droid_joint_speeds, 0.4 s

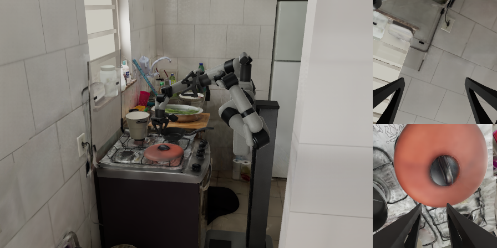R joints -65 20 -65 -88 -19 -11 -80, 444 62 141, -4 10 -99, 38 92 8, 36. L joints 38 65 126 -141 15 -48 -72, 285 256 452, 93 -5 -37, -10 92 -38, 89. Camera 71 1790 832, 12 -93 -34, -99 -13 0

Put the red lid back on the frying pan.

[-0.09, -0.21, -0.14, 0.15, -0.04, -0.11, 0.00, 0.58, 0.00, 0.00, 0.00, 0.00, 0.00, 0.00, 0.00, 0.00]
